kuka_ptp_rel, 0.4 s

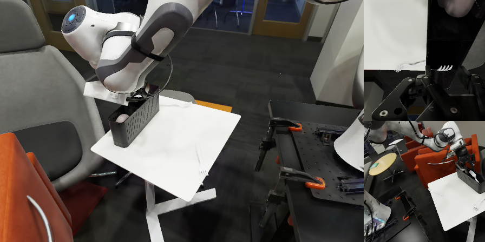R joints 28 58 -39 -88 -2 129 104, 667 -148 134, -13 -55 -83, 98 -21 -2, 48. Camera 403 480 532, 13 -78 -61, -98 -18 2

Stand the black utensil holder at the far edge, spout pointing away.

PTP_REL {A1 -0.30, A2 -0.02, A3 0.19, A4 0.04, A5 0.03, A6 0.07, A7 -0.26}
GRIP(29.9)
